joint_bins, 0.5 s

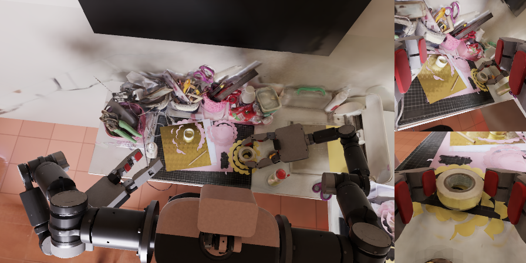R joints -49 81 -98 19 -112 90 -125, 367 -139 33, -18 84 -51, 98 19 -2, 64. L joints -123 -47 77 115 -86 109 -154, 258 252 230, 79 -56 -24, -36 -75 55, 106. Camera 6 58 1296, 33 2 -94, 11 -99 1

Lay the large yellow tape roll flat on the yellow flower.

132 127 112 117 141 124 122 163 128 128 128 128 128 128 128 255
